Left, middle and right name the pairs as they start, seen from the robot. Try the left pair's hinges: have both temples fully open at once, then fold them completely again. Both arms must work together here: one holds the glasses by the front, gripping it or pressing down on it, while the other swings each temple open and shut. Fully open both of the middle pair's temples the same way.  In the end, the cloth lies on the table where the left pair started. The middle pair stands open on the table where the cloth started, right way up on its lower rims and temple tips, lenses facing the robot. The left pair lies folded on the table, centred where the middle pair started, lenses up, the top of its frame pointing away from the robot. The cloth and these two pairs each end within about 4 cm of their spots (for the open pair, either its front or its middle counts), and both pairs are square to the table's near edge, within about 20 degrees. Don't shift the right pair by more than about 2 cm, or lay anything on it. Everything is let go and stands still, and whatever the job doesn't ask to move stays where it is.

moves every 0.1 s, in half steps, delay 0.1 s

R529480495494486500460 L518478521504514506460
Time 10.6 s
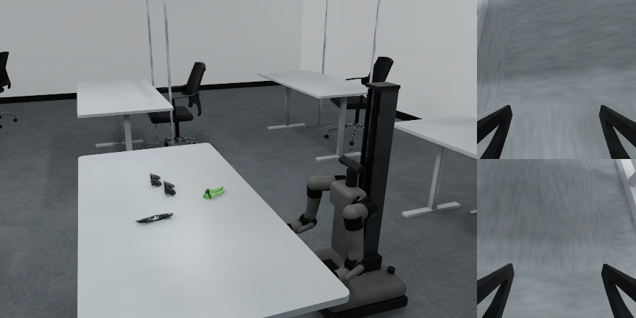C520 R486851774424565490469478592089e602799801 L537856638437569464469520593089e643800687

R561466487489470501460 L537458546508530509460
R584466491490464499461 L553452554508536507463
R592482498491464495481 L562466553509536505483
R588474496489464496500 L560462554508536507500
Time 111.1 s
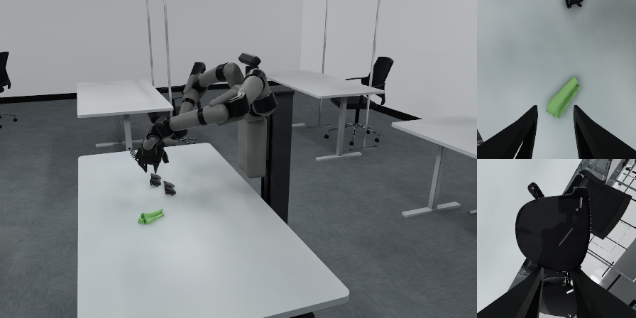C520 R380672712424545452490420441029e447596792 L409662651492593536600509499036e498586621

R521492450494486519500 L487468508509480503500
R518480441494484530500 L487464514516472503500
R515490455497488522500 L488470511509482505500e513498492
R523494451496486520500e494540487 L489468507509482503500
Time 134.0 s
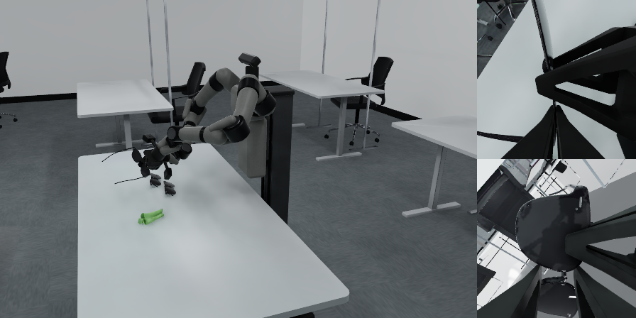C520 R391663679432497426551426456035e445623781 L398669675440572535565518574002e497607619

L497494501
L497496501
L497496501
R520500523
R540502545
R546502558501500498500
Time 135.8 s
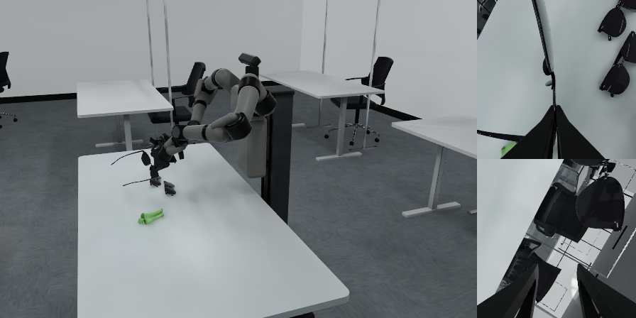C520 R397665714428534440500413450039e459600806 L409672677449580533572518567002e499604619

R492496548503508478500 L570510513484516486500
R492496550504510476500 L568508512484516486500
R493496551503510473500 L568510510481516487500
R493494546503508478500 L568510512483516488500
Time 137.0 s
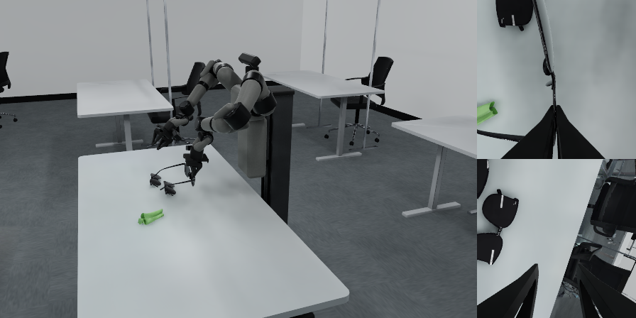C520 R395665739445569453450428453039e471580812 L450682684484598510593511536002e498596621

R493498552503510478500 L565508520483516488500
R493496533502506488500 L560518522488514492500
R496496518 L563528526494510494500e475520517
R498496506 L568534523494508492500e480526516
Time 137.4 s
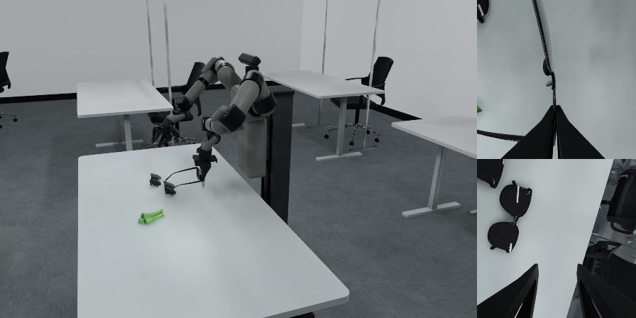C520 R394666746451575456440434455039e473577812 L462685686491600501596508526002e493599624

R498498506 L535522514497506497500
R497496508 L513522511
R497496508 L515528507
R498498506 L520532509
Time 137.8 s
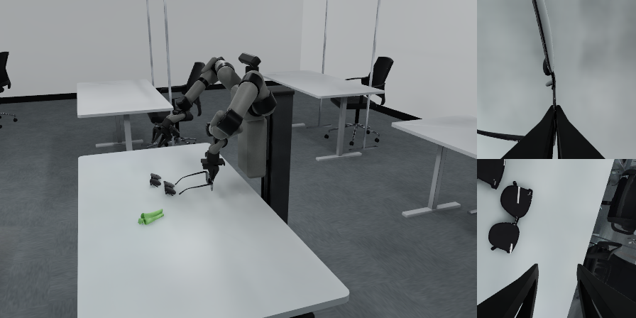C520 R395665746452576456439435455039e474577812 L469691689494600499597506523002e491603625

R499498504 L514524509
L510518508
L510516508
L508514507
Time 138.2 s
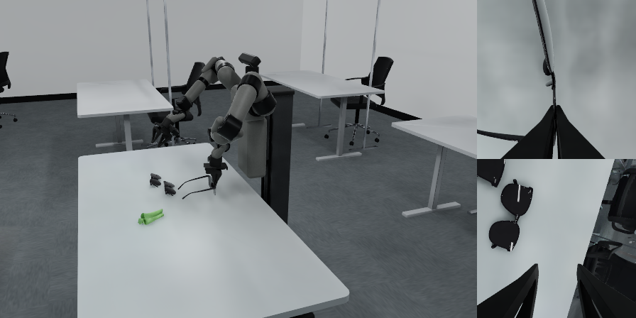C520 R394665747452576456439435455039e474577812 L472695689494600499597506523002e491608626

L508514507
L506512508
L505512510
L504506508
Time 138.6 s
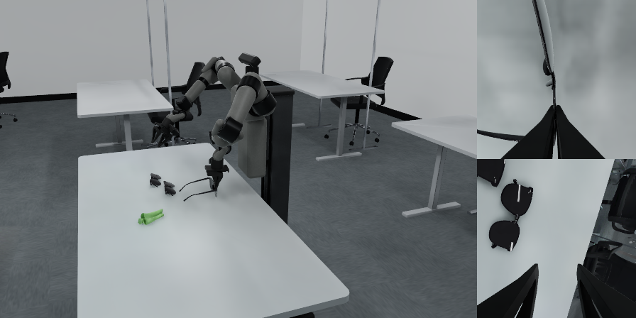C520 R394665747452576456439435455039e474577812 L473698689495600498597506523002e491610626

L502502507
L500500506
L500500506
L502500507
L502500507
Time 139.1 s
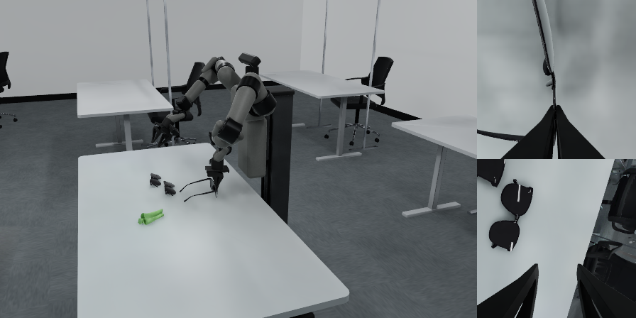C520 R394665747452576456439435455039e474577812 L474699690494600498597506523002e491611626

L501498504
hold
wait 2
L499502502
L502504501
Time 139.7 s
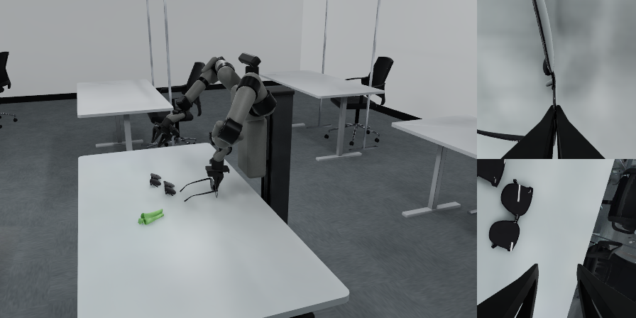C520 R394665747452576456439435455039e474576812 L474699690494600499597506522002e491612627

L502508501
L503508499
L500508500
L500508500e507518498
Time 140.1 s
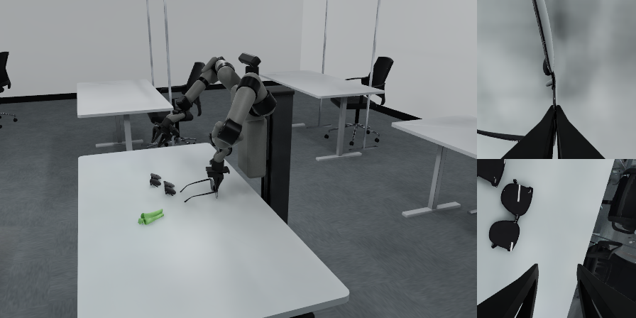C520 R394665747452576456439435455039e474576812 L474700691494600499597506522002e491613627

L500508500e509522499
L507508498
L500500500500500500500
hold
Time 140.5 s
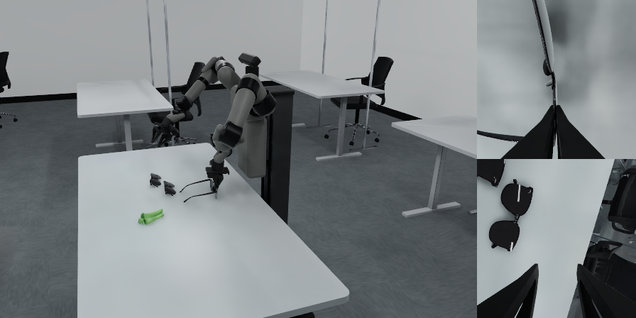C520 R394665747452576456439435455039e474576812 L473701692492600500597508521002e492615627

hold
L503498497
L503498497
L503500497499500497521
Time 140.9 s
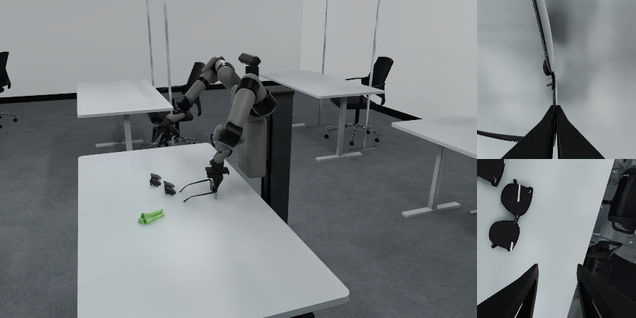C520 R394665747452576456439435455039e474576812 L473701692492600500597508521002e492615627

L503500497499500497521
L501498498500500500514
hold
hold
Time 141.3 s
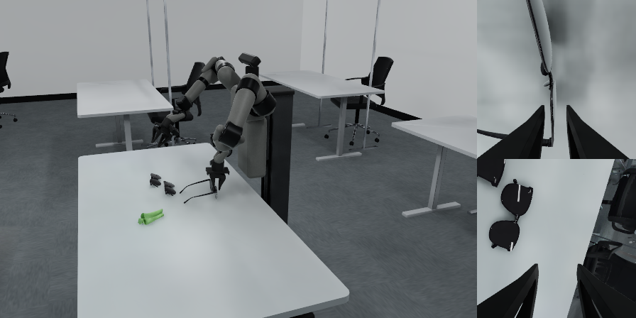C520 R394665747452576456439435455039e474576812 L473701692493600500597507521022e492615627

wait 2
L501466498
L502434501
L485418508
L469424511
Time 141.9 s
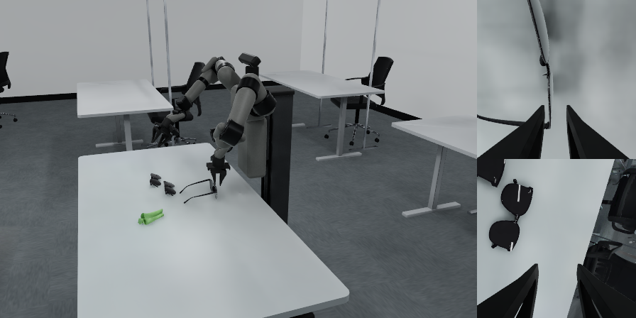C520 R394665747452576456439435455039e474576812 L474694692494600501598506521022e493613626

L459428516
L459430522
L455430527e456452523
L457430528e453428526
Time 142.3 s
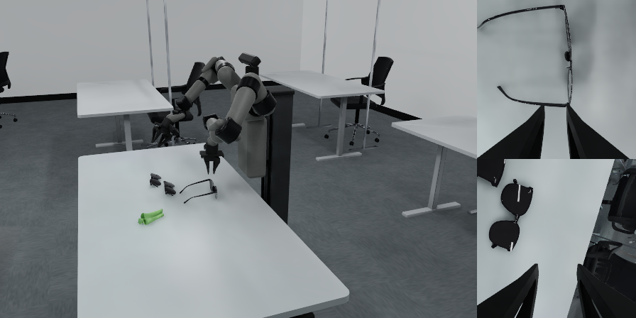C520 R394665747452576456439435455039e474576812 L467680695495600500597505523022e489610627

L444430523498502506500
L446430524
L469458517e479452518
L490484505e492466510
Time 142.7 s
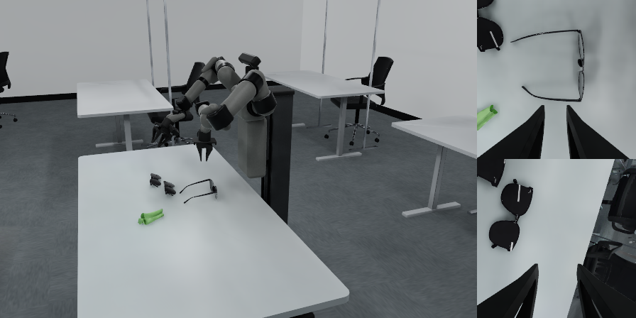C520 R394665747452576456439435455039e474576812 L458667699493600500597507522022e482599631

hold
L501500504
L503502505
L503502505
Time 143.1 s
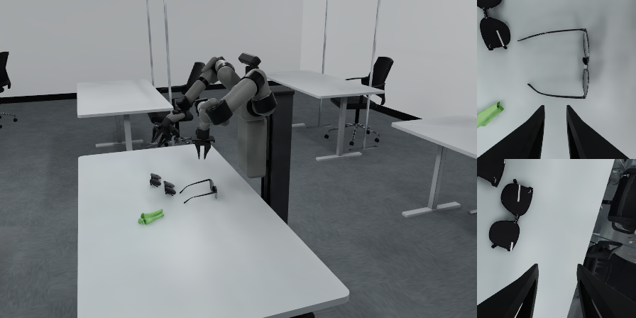C520 R394665747452576456439435455039e474576812 L457666699492600499597508521022e481595632

L501500504
hold
hold
hold
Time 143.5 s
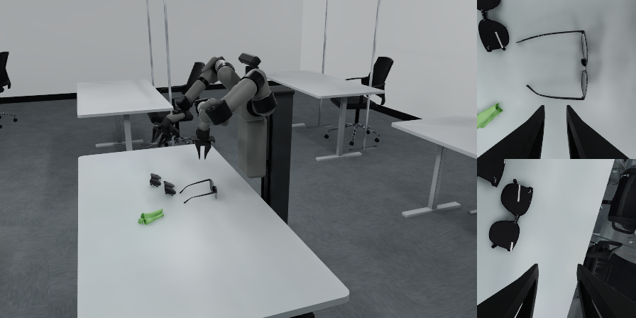C520 R394665747452576456439435455039e474576812 L457666699492600500597507521022e481595632

hold
hold
hold
hold
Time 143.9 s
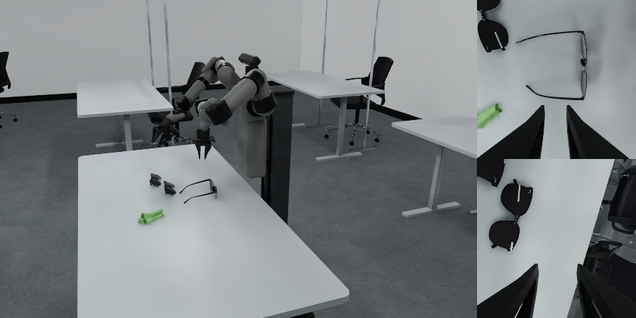C520 R394665747452576456439435455039e474576812 L458666699493600500597507521022e481595632

hold
hold
hold
hold
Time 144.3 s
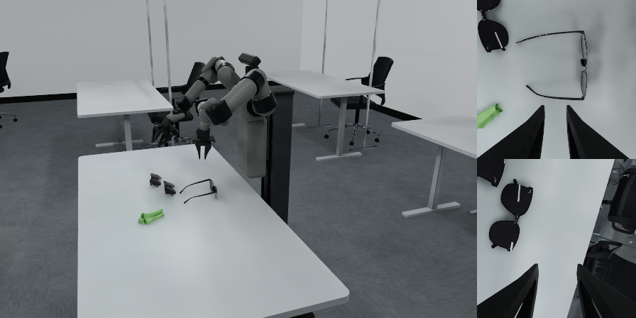C520 R394665747452576456439435455039e474576812 L457666699493600500597507521022e481595632

hold
hold
hold
hold
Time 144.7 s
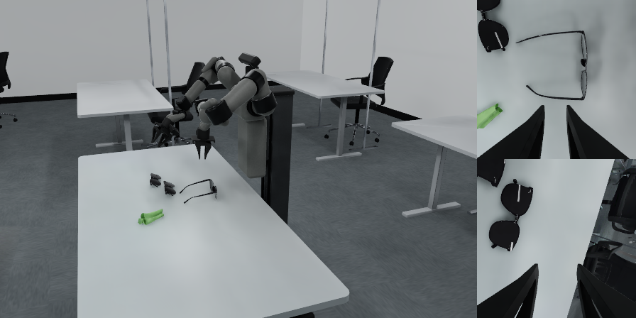C520 R394665747452576456439435455039e474576812 L457666699493600500597507521022e481595632

done
